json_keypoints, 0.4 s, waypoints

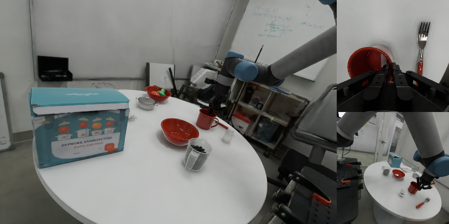R 623 -311 82, 0 2 -100, 0 -100 -2, 5. Camera 270 497 402, 56 -72 -42, -69 -68 25
{"arm": {"points": [622.5, -313.6, 201.8, 623.0, -298.5, 82.1, 623.0, -323.4, 81.6]}}

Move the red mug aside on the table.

{"arm": {"points": [606.5, -293.8, 236.8, 607.2, -281.2, 117.0, 607.2, -301.2, 116.6]}}
